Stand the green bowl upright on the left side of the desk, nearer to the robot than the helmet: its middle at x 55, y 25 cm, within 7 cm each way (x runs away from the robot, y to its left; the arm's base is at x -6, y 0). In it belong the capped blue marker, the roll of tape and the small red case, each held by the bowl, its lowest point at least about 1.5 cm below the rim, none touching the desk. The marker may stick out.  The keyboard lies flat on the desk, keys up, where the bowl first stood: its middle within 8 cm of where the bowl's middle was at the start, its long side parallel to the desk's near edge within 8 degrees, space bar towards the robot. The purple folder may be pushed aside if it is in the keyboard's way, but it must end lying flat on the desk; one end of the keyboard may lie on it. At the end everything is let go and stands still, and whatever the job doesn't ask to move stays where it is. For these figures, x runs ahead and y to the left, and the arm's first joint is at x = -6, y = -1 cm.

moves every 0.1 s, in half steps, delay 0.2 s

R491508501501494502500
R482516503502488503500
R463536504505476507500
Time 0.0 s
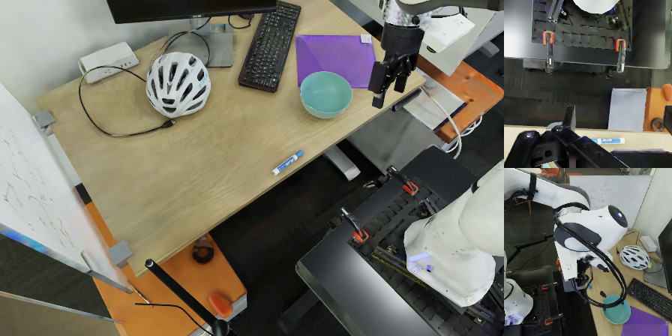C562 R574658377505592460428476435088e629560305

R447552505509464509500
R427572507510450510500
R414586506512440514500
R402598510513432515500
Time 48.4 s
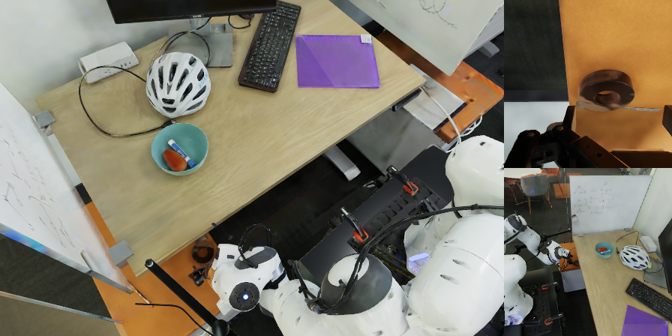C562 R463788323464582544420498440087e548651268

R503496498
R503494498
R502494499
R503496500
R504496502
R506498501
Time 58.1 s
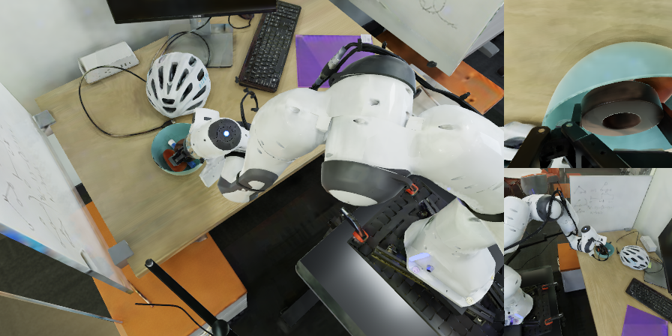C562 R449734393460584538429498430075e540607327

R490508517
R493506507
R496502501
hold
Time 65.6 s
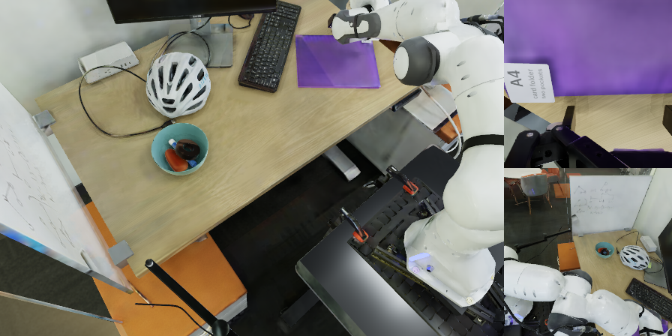C562 R590745530499591542400498503088e604643396

R502502506
R501498504
hold
hold
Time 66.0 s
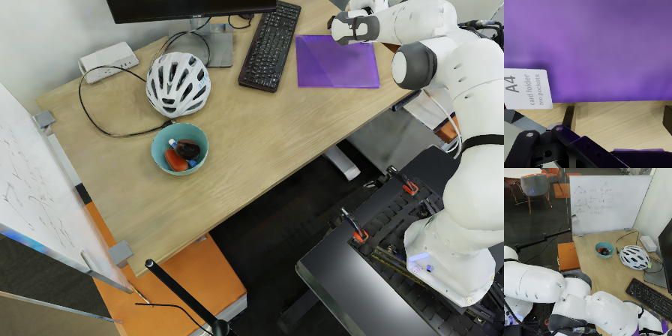C562 R590747531499590543400498502088e604646396

hold
hold
R500500497498500497500
R500502497498502494500
R502504499498502494500
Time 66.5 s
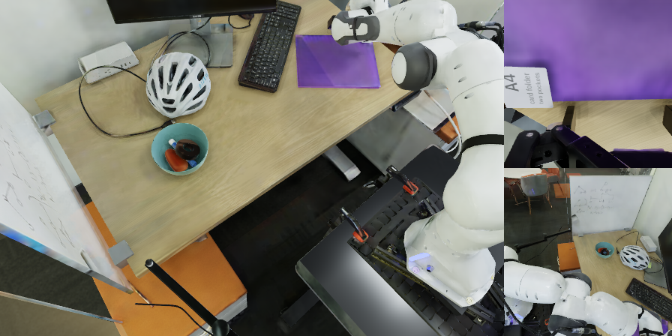C562 R590747531499590543400497502088e604647396

R500506500
R501508502
R501510502
R501512502
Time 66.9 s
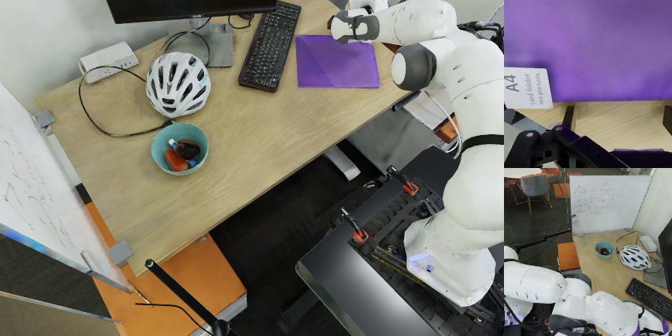C562 R590747531499591541400498502088e604647396

R502514499
R502514499
R500514497
R500500500500500500500
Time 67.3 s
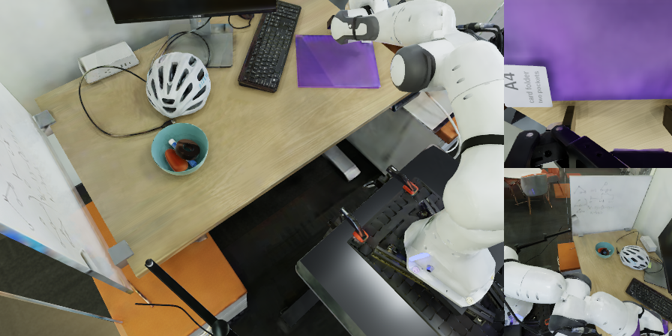C562 R590747531499591542400498502088e604648395

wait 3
R500500490502502499500
R502500482503504498500
R506500467498506497500
R508502453491508497500
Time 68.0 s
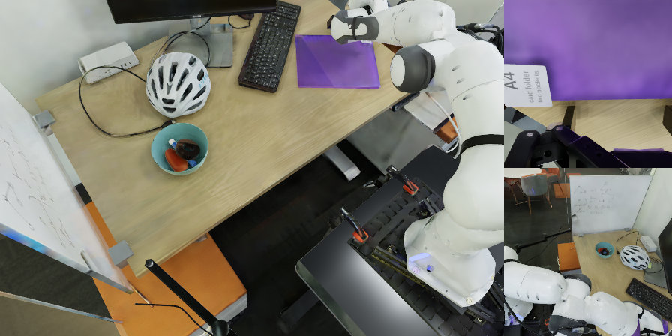C562 R590747531499591542400498502088e604648395

R514502439483512497500
R516502433476516497500
R520502420473520499500
R523504414470522499500
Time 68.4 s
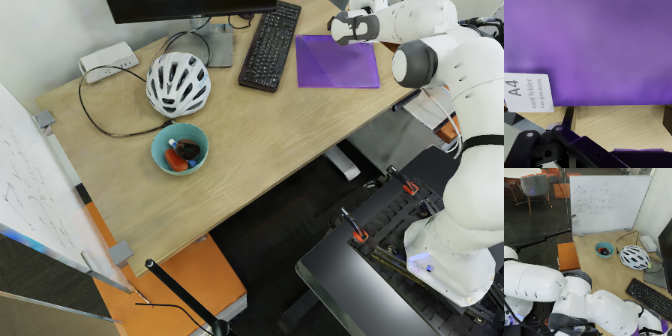C562 R590747529499591541400498502088e604644396

R524502405477522499500
R525502400482524498500
R524502391486526498500
R524500384491526497500
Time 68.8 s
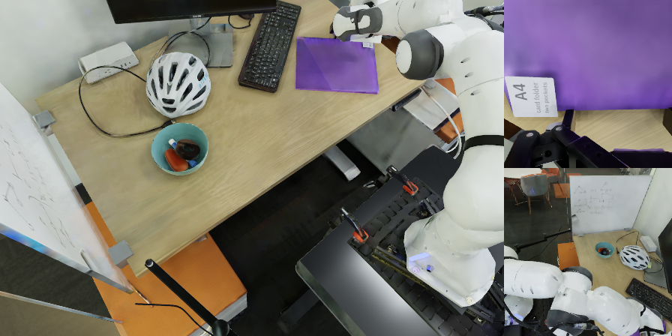C562 R592748521501595530400498509088e603636396

R521500380493526497500
R522500377496528498500
R519500374496528498500
R518498373496528498500
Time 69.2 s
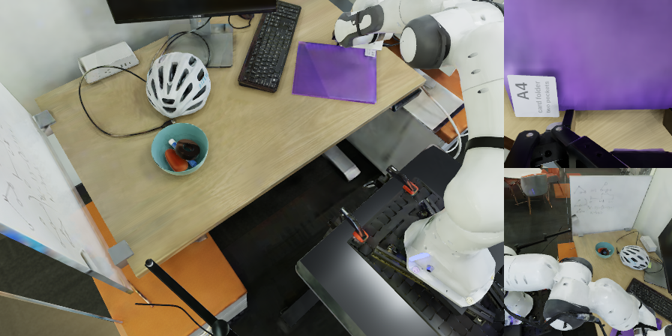C562 R594748511504596527402499518088e601626394

R516498372496528498500
R514498373497528500500
R509498374497528500500
R508498375497528500500
